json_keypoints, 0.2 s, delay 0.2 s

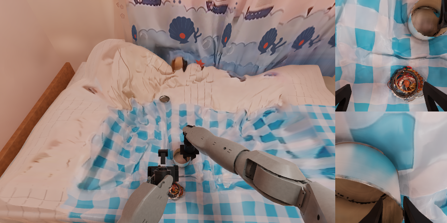R 556 -64 45, -22 -5 -98, -3 -100 6, 25. L 433 80 177, 42 0 -91, 1 -100 0, 89. Base. Camera 158 61 971, 63 0 -77, 0 -100 0
{"right": {"points": [582.1, -57.9, 162.2, 556.9, -42.1, 43.8, 555.7, -86.8, 46.6]}, "left": {"points": [382.5, 80.1, 285.9, 433.4, 25.8, 177.0, 432.5, 135.1, 177.0]}, "base": [0.0, 0.0, 0.000]}

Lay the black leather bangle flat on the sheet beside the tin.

{"right": {"points": [591.1, -61.0, 169.1, 567.9, -40.1, 50.2, 565.8, -93.3, 53.2]}, "left": {"points": [382.9, 80.4, 285.7, 433.6, 26.0, 176.8, 432.7, 135.3, 176.7]}, "base": [-0.1, 0.3, 0.000]}
